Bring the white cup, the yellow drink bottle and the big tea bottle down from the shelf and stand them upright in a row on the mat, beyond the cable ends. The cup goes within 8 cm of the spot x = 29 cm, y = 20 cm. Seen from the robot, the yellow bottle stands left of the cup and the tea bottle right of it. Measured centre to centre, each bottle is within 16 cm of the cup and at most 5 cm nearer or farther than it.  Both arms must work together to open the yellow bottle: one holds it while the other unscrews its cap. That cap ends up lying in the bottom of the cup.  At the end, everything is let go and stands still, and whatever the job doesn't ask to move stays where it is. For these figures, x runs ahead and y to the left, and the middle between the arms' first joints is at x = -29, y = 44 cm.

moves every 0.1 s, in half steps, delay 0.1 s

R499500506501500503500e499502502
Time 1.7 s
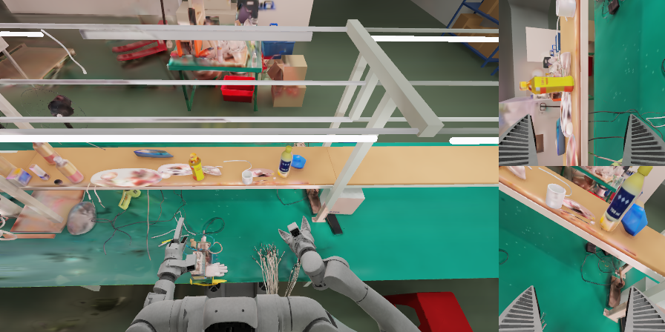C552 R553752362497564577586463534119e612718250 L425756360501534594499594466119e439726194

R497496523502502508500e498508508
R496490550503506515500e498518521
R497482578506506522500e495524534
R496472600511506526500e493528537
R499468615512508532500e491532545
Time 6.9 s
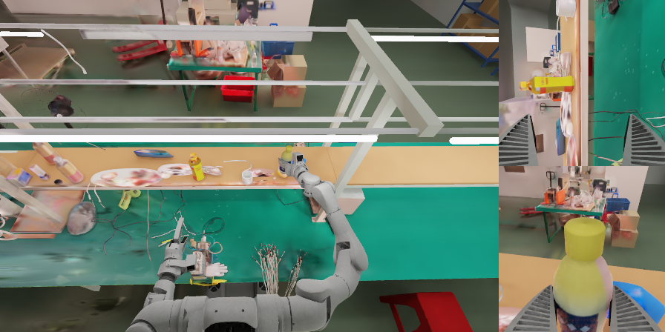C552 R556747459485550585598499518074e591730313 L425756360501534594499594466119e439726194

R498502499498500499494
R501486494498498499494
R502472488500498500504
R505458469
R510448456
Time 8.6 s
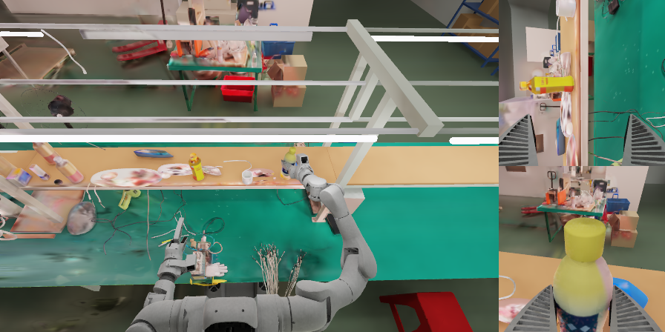C552 R558738449485551585598499519074e597727309 L425756360501534594499594466119e439726194

hold
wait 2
R495496497501500498500e503498499
R480488487507500495500e515494485
R459484471515500490500e531490464
R436496442514498487500e542482448
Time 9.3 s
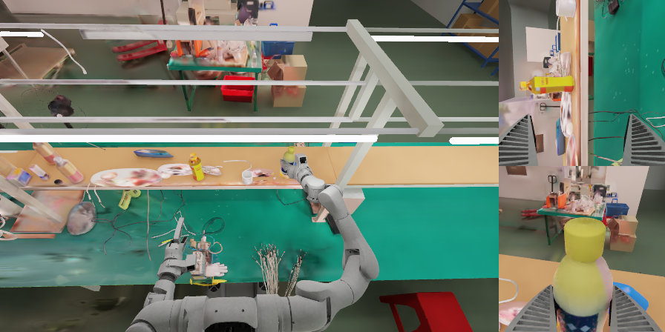C552 R554735447486547587598496519074e599726306 L425756360501534594499594466119e439726194

R418516412510496490500e547474439
R415534388507496495500e548468433
R420558370498496499500e545462433
R435570367490498501500e538460443
R459560387490502501500e526466457
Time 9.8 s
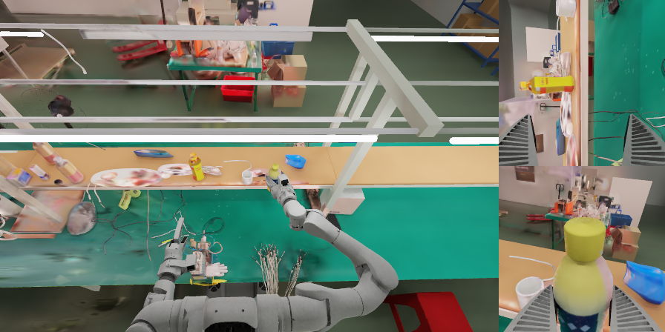C552 R533741421485543589597490521074e609719293 L425756360501534594499594466119e439726194

R479540425493502501500e515478472
R495520468e507490488
R504510493
R504504500
hold
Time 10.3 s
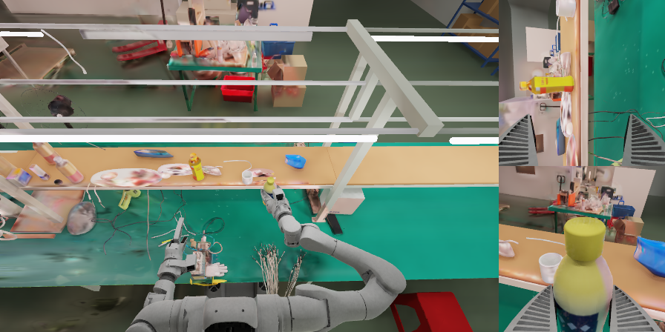C552 R529748409485547587597492521074e612715287 L425756360501534594499594466119e439726194

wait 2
R504506505499502502500e498504499
R512522516496506507500e496510500
R521546528492512514500e493520501
R531570539490516519500e488528501
R541588550490522522500e486536501
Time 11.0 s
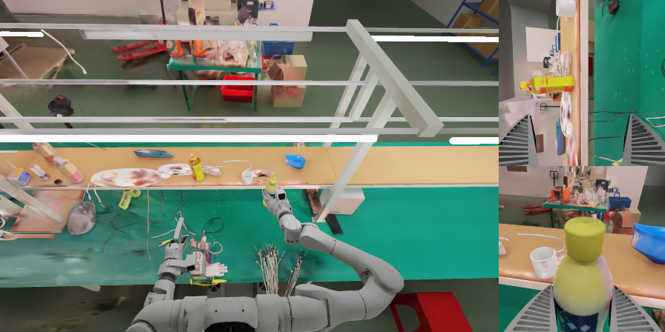C552 R533756412487550586599500515074e611718287 L425756360501534594499594466119e439726194

R552614551490526522500e481542501
R557630547490526522500e478544502
R563648539490526519500e476544503
R569668524491526513500e473546504
R569672510493524508500e470546504
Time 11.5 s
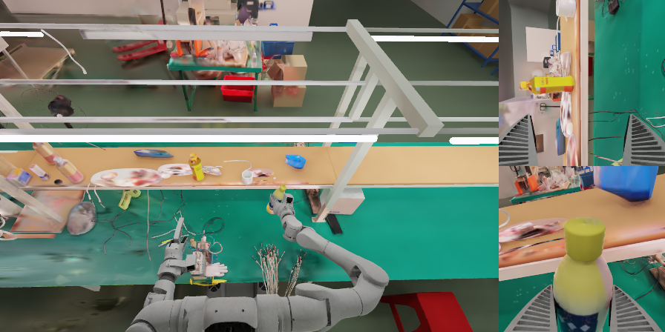C552 R548793420496558581598518492074e606728287 L425756360501534594499594466119e439726194

R567666498496520503500e468544505
R565654485500516496500e468540505
R561638476503510490500e469536506
R552614476507502488500e471530507
R544588478509496484500e474526506
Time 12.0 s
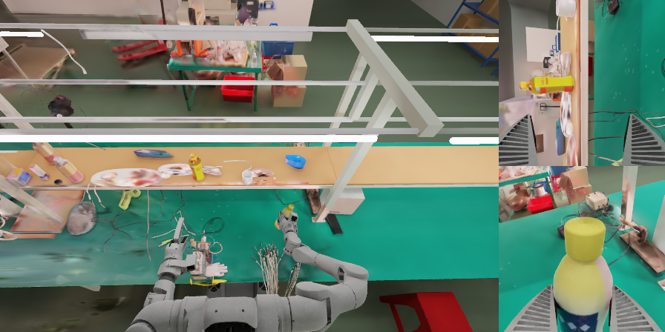C552 R566837413510561578596514477074e599738287 L425756360501534594499594466119e439726194

R535564482511492483500e476522507
R521544486511488483500e478518506
R511524492512486486500e483514507
R503512499511486488500e485510506
R499504502509488491500e490508506
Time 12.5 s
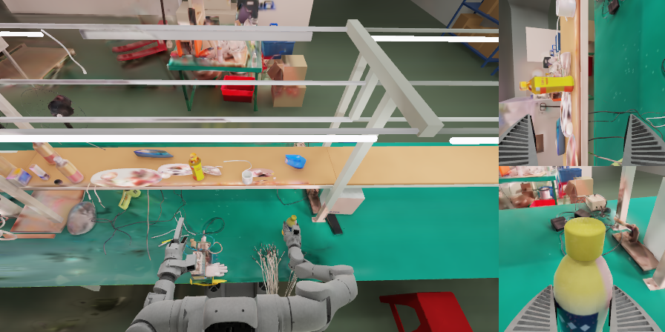C552 R574853406511554584599502486074e594743287 L425756360501534594499594466119e439726194

R493498505507490495500e494504503
R494496506504494497500e498502504
R493494505
R494496503
R495498504
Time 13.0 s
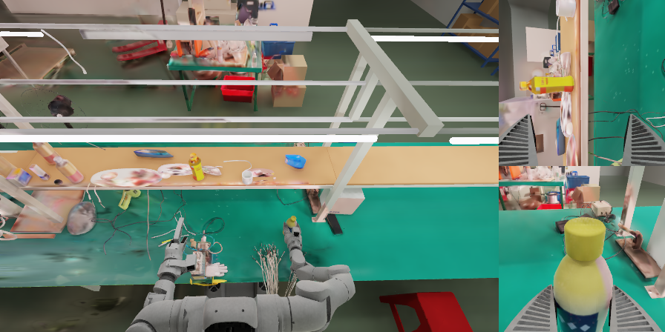C552 R574853407509551586600499490074e593744288 L425756360501534594499594466119e439726194

R496498503
R496498503
R497498501
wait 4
R500512500
R500524500
R500534496
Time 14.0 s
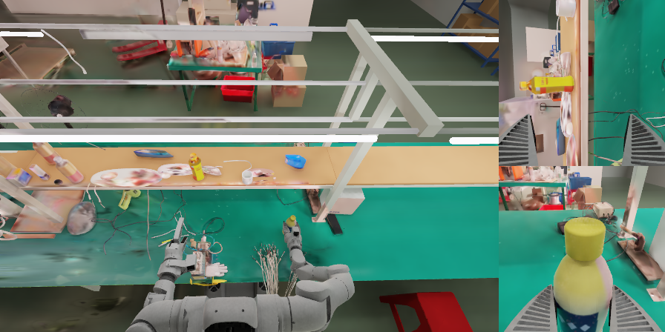C552 R574853408508550586600499492074e592745288 L425756360501534594499594466119e439726194

R500536496
R500526496
R501518494
R505516496
R504516497
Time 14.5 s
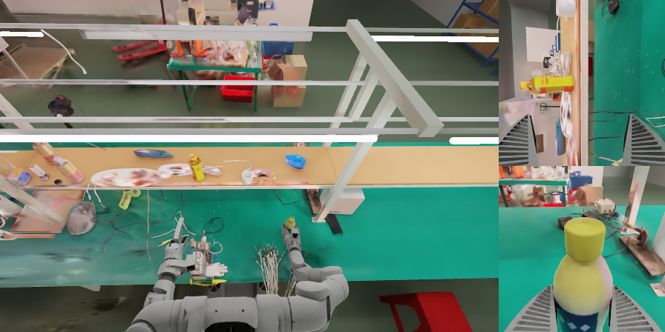C552 R573859408507550586600498492074e587749288 L425756360501534594499594466119e439726194

R502514496
R502508496499504502530
R503508495497504501530
R504508493497502501517
R506508494
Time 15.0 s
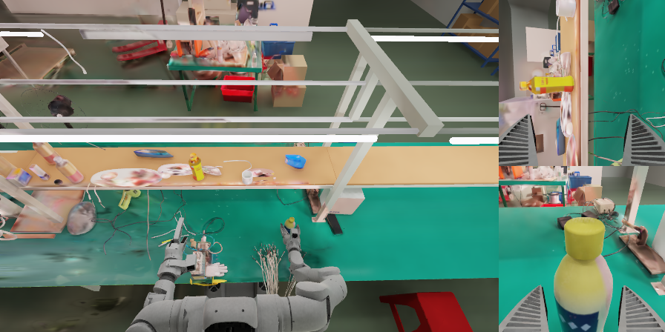C552 R573860408508550586600499492101e585750288 L425756360501534594499594466119e439726194

R506508494
R507508495
R505506496
R501490489
R500474484
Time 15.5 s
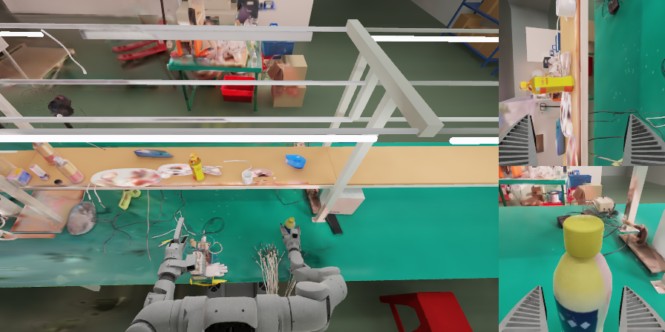C552 R573860407508550586600499491102e587749287 L425756360501534594499594466119e439726194

R494438474
R492408464
R492394464
R491390466
R474396488496494498500
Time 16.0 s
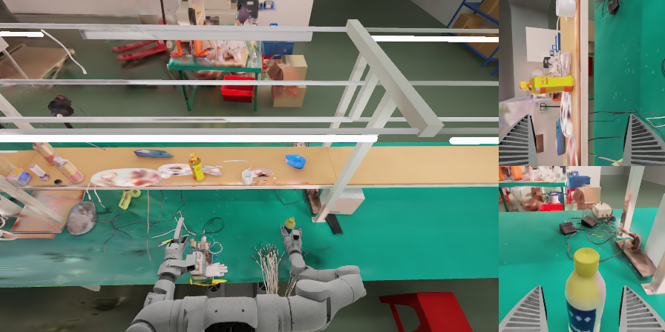C552 R571842398508551586600499491102e601736286 L425756360501534594499594466119e439726194

R459402512492490498500
R444400536492486498500
R436404543490484497500
R435404549490484497500
R433402552490482497500
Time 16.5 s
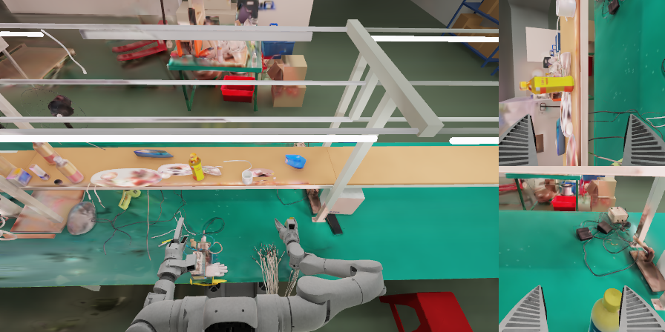C552 R557820401500559581600497501102e610720287 L425756360501534594499594466119e439726194

R431404551490482497500
R429402551492482498500
R428402550492482498500
R428404550490482497500
R423404549490482497500
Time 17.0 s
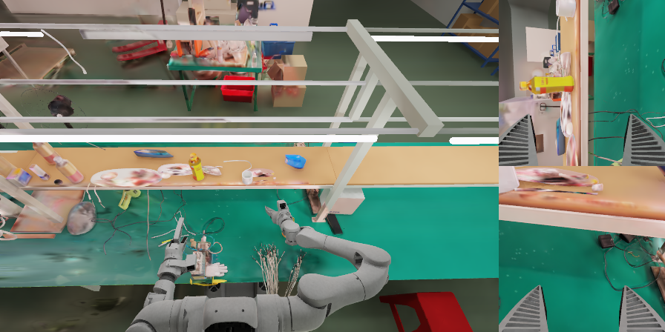C552 R540798412490568573599496516102e610711297 L425756360501534594499594466119e439726194

R423402549490482497500
R425402550490482497505
R425402550490482497505
R423404549490482497500
R423404549492482498500
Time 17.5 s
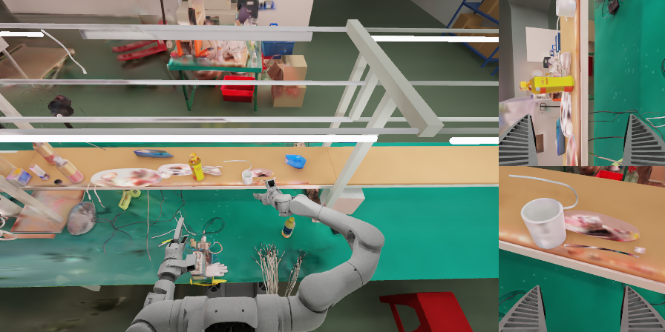C552 R522777423482576562595497531106e602702317 L425756360501534594499594466119e439726194

R425406546492482498500
R429410543490484497500
R446432532495488497500
R461452522498490499500
R479478509e482476516
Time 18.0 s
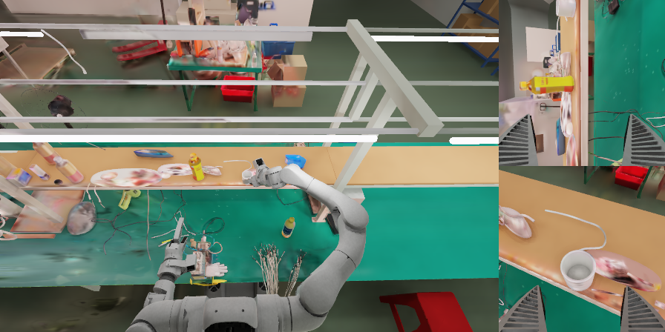C552 R507758433476581554591499542106e588691333 L425756360501534594499594466119e439726194

R491488504e493484505
R496494503
R496496503
R497498501
R497498501
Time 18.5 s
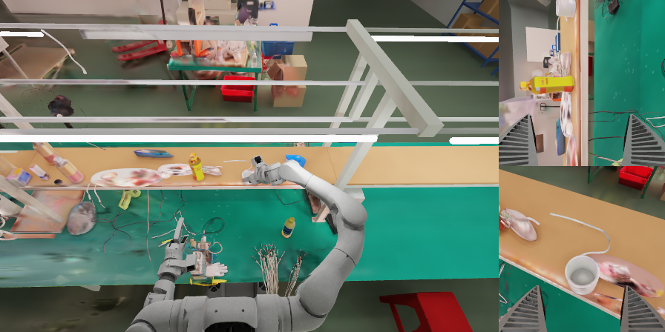C552 R506756433475581553590499544106e587689335 L425756360501534594499594466119e439726195

hold
hold
L498500504501500498500e498506504
L493498517502496492500e490520510
L486500534507492483500e478540524
L477500551509490475500e467558539
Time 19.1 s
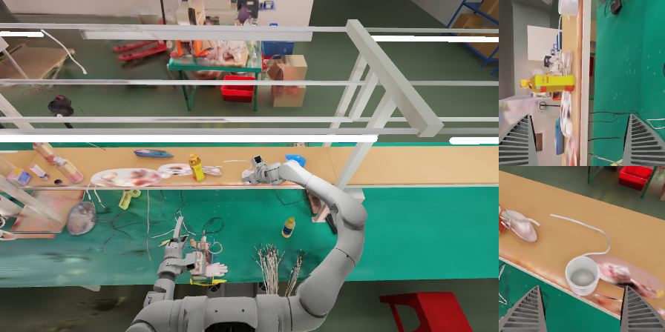C552 R505756433475581553590499544106e587689335 L424756362500533595504594467119e437729197

L471504566508490468500e458574557
L466508584509488462500e450584575
L466514597506488455500e443588592
L470522611501490453500e437586612
L473522622499492452500e432580629
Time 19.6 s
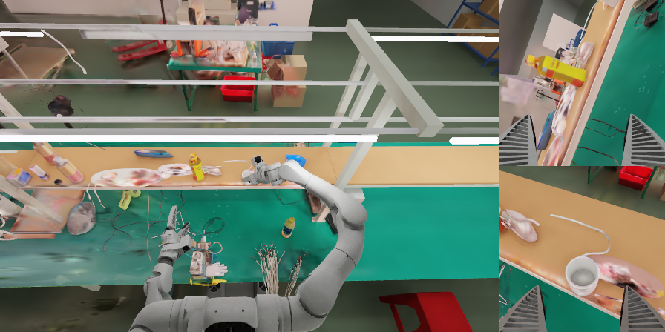C552 R505756433475581553590499544106e587689335 L417760381502528596539588474119e426747214

L477520631495494450500e429566644
L486514636492498448500e427550656
L493502635489502449500e426532662
L494488629485504451500e428512663
L494468620482506454500e431492661
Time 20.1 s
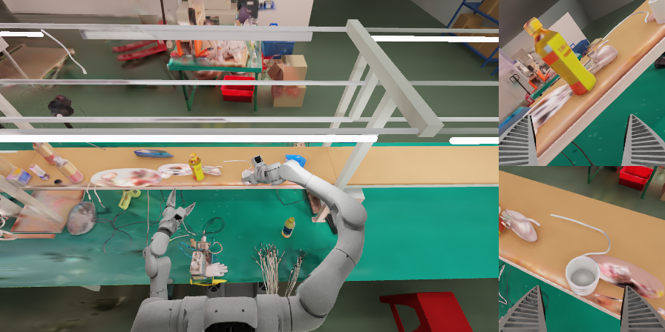C552 R505756433475581553590499544106e587689335 L414767412515533593576557468119e409759249

L499448606483506456500e434474651
L501430591484506457500e440458636
L504422573484508462500e447450619
L504414556486508467500e452444601
L503412540488508471500e460446583
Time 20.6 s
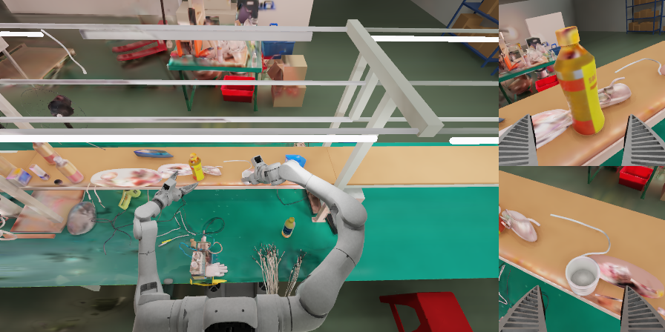C552 R505756433475581553590499544106e587689335 L417756434536538585588517455119e394753282

L502422526493508476500e468452563
L500438516494504481500e477462542
L498462508496502491500e486476526
L498482504e493488512
L499496502
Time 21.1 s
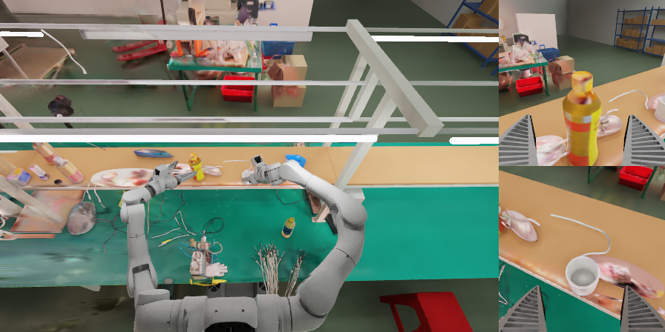C552 R505756433475581553590499544106e587689335 L418741439546536581587500450119e388743295

hold
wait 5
R496510507500500500494 L507506508497502501494
R494518515500500500494 L512512516494504503494
R497526519 L510510519494504503500
R498530517 L505508521494502503500
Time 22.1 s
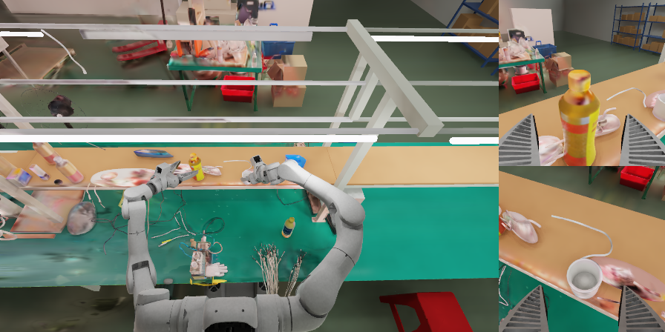C552 R504757435474581553590499544100e585689336 L421743441548539578585499448112e387741298

R498530517 L506510522493502505500
R497530519 L507508520493502505500
R497530519 L505508521494502506500
R498526512 L502506517495502504500
R498526512499502497494 L504504518495502504494
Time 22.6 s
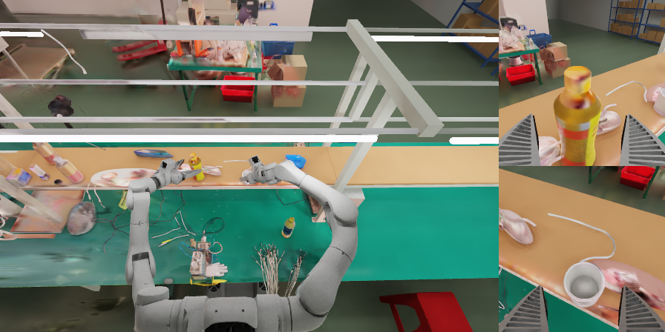C552 R502763439474581553590499544100e582692338 L424747445549546574584499446112e386735305

R498528517499502497494 L507508520495502504494
R497530519 L507508520494504503495
R498530517 L506508522493504505500
R498530517 L505504525494502506500
R498530517 L507504524495502504500
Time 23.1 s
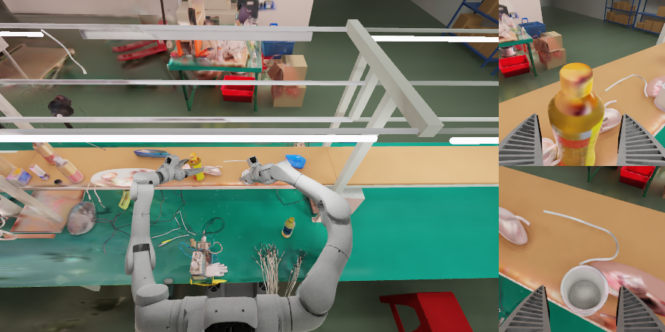C552 R500769443475581553590499544094e578694339 L427750450550553569582498443104e386729312

R496530516 L508504523495504504500
R498526512 L507502517497504505500
R501516507500500500494 L501494512501502503494
R504510505500500500494 L497494505502500501494
R505506503501500498488 L498496504502500501488
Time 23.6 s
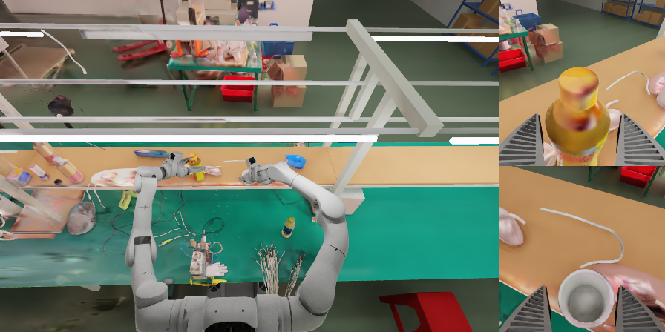C552 R499773445475581553590500544090e575696341 L429752453550556566581498441099e387724317

R506506501501500498488 L498496504502500501488
R506506501501500498488 L498496504502500501488
R506506501501500498488 L498498504502500501488
R504506500500500500488 L499498502502500501488
R504506500498500499488 L499498502502500501488
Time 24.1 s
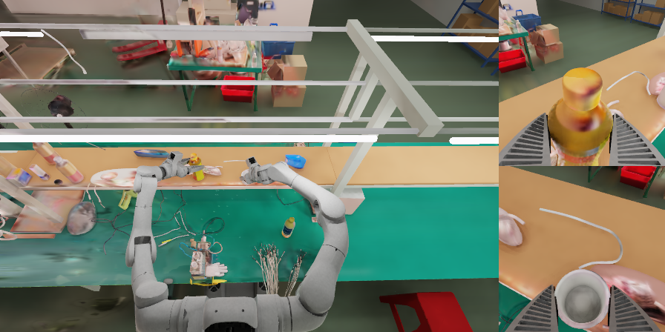C552 R499773446475581553590499544071e575696341 L429752453550556566581498441080e387724317

R504504500498502499488 L497498501500500500488
R504504497501502498494 L497498501500500500494
R504504497501500498494 L500498500500500500494
R506484485498500499494 L492478489500500500494
R507462474498500499504 L485456481500500500504
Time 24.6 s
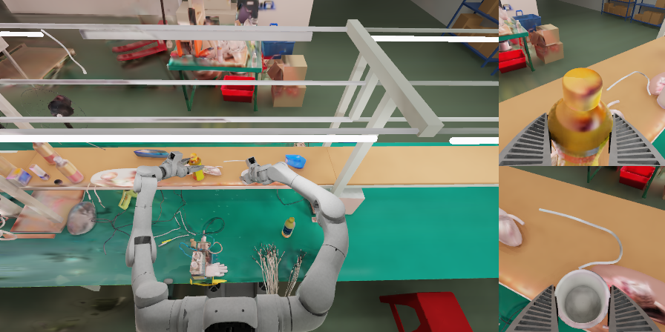C552 R499773445476581553590499543070e576696340 L429751453550556566581498441079e386723316

R505442448 L468442458
R504430429 L456438438e446474457
R506432421 L450446428e441470445
R505430423 L441452429
R503438436 L454460439
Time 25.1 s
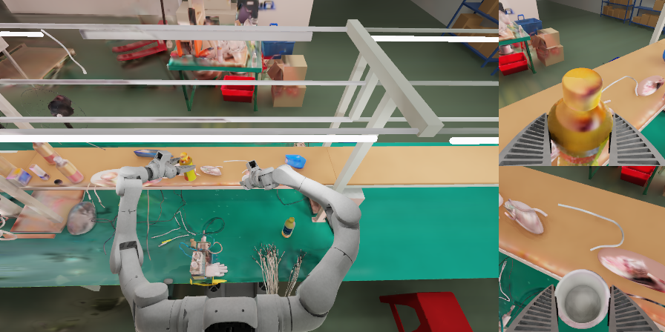C552 R500761428476582552590499544070e585691336 L419736441550555567581499441079e377718309

R503446449 L467468448
R503466474 L485486469e478480474
R502480496e510482494 L498500487e487486486
R501488503e505486496 L500506496
R498486504 L504504497
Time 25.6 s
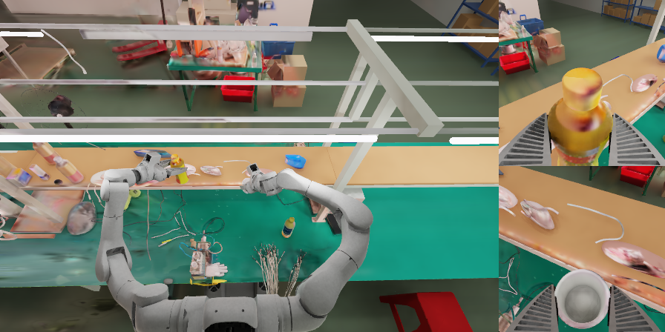C552 R501754419476582552590498544070e590687332 L413730433549556567581499441079e371714302

R497490501 L505504496
R497492501 L505502496
R499494502 L504502497
R501494503
R501496503
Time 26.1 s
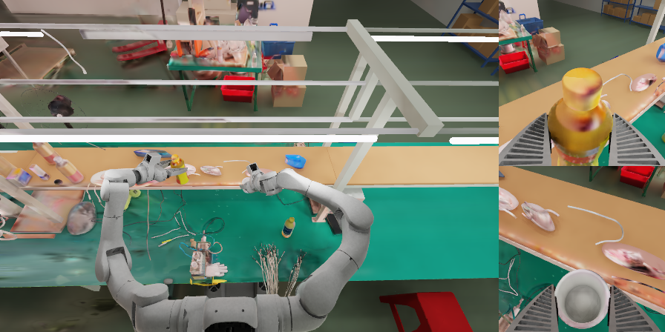C552 R500753420476582553590499544070e590687332 L413731433549556566581498441079e371714302

hold
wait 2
R498514499497502501500e500504500
R494552499490506506500e494516503
R489610494481514510500e487534507
R491668488473520513500e479554509
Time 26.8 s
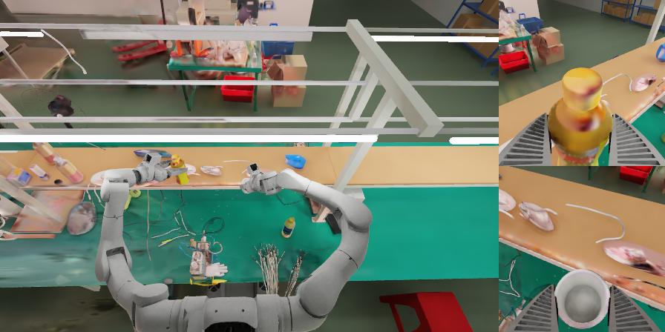C552 R500759420475583550592503540070e589689333 L413731433550556566581498441079e371714302

R494710481468526512500e472568510
R510744473470532509500e467578507
R531766464474534506500e463588501
R555774457479534500500e463594493
R581770451488532493500e459598487
